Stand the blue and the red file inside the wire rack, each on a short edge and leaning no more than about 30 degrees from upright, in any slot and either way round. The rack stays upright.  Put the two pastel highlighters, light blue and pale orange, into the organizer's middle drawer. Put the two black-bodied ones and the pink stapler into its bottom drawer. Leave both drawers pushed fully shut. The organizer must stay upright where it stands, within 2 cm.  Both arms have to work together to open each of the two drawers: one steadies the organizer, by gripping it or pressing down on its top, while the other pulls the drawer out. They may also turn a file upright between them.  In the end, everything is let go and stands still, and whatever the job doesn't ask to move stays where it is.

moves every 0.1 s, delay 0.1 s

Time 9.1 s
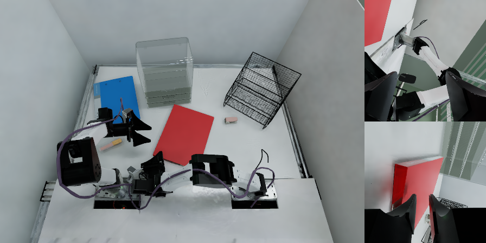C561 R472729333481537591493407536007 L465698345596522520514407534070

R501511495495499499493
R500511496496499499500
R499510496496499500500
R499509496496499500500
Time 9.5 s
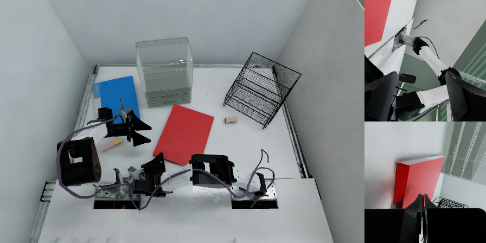C561 R472731333481538590493408538000 L465698345596522520514407534070

R499506497497499500500
R499503498
R499501498
hold
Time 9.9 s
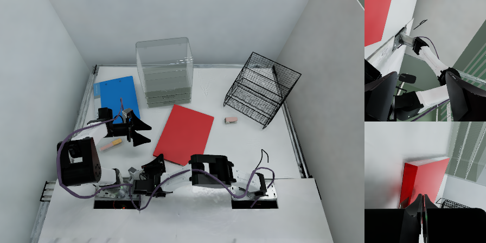C561 R472732332480541589492409540000 L465698345596522520514407534070

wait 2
R499497496
R499495492501502500500
R499492489501503500500
R501492487501504500500
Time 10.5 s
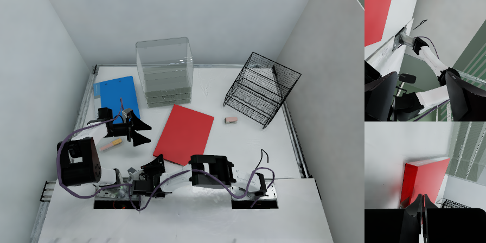C561 R471732330480542589494409541000 L465698345596522520514407534070

R505492489501504499500
R508493492502505498500
R509494496503504497521
R508495498503503497521
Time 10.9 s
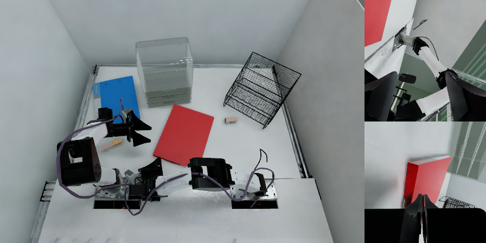C561 R470730327482543588496410543002 L465698345596522520514407534070

R508496499504502497540
R506495500504502498523
R504495501504501499515
R504494501504501499500
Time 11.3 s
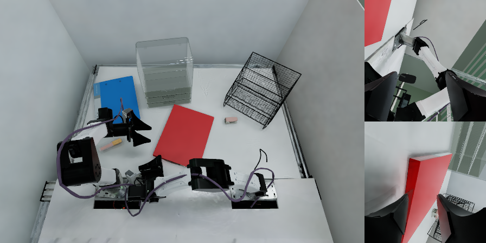C561 R471731326484544589495410543042 L465698345596522520514407534070

R504494502504501499500
R503494502504501499500
R503495502504501499500
R501496502503500500521
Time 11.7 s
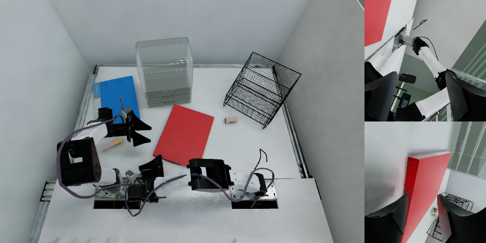C561 R472730326485542590494409542042 L465698345596522520514407534070

R500498502502500500521
R499501504502500500515
R499504506
R498505508503500501500
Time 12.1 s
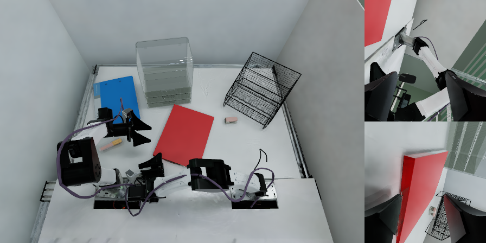C561 R472729327485540591495408540062 L465698345596522520514407534070

R499507511
R500508511
R503508509
R504508507
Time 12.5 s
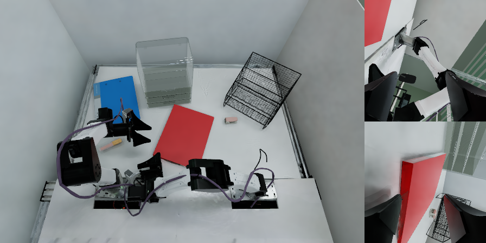C561 R470729327483538591497407538062 L465698345596522520514407534070

R505507507
R505507506500500497500
R506507506500500497500
R505507506
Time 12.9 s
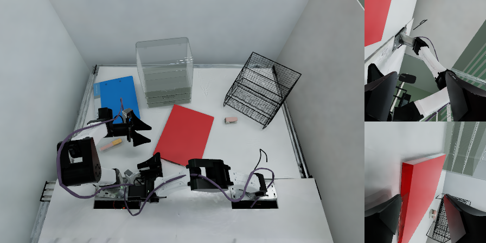C561 R471730328484537591496407537062 L465698345596522520514407534070

R503504504
R500502501
hold
hold
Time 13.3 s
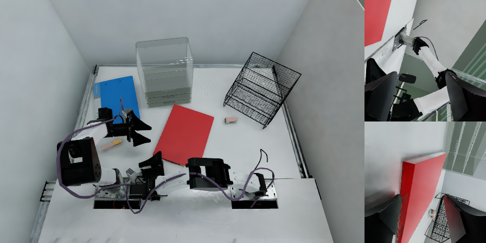C561 R471730329485537592495407537062 L465698345596522520514407534070

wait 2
R499500502
R499500505
R498500506
R498500508
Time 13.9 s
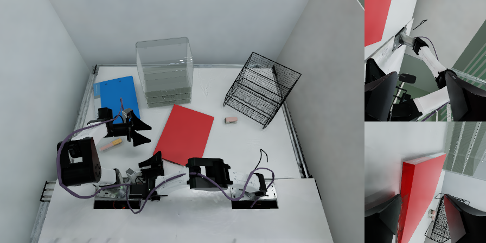C561 R471731330485537592494407537062 L465698345596522520514407534070

R497500509500500501500
R497500507
R497500507
R496499507
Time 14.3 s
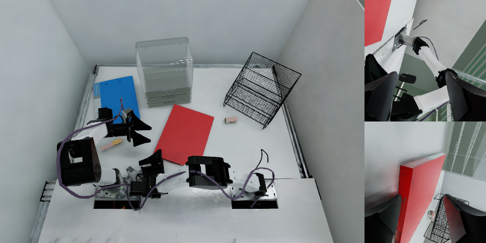C561 R471731332485537592494407536062 L465698345596522520514407534070

R497499506
R496498507500500501500
R496499508
R496498507
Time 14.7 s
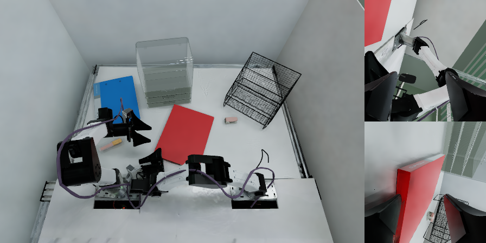C561 R471731334485536592494407536062 L465698345596522520514407534070

R497499505
R498500502
R498500500
R498500500
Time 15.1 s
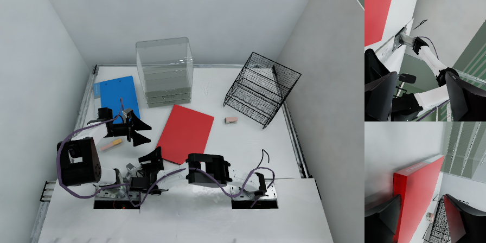C561 R471731336485536592495407535062 L465698345596522520514407534070

R498500500
hold
hold
hold
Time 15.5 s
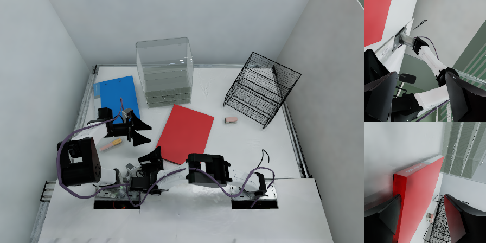C561 R470731336485536592495407535062 L465698345596522520514407534070

R499500503
R498499506
R499499507
R499499507
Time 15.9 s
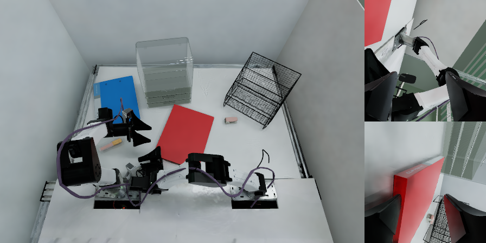C561 R470731337485536592495407536062 L465698345596522520514407534070

R499499505
R498498503
R498498502
R499498502501500501481
